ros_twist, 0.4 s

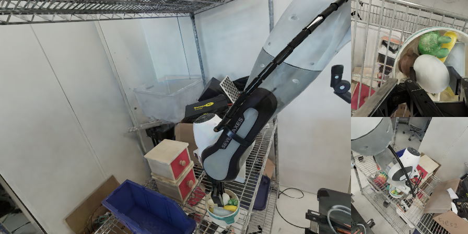R 627 -56 56, -1 0 -100, -31 95 0, 48. Camera 349 346 615, 66 -66 -36, -75 -61 -25

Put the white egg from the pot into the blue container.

twist: {linear: {x: -0.018, y: 0.003, z: 0.108}, angular: {x: 0.00, y: -0.01, z: 0.16}}
gripper: {position: 0.008}
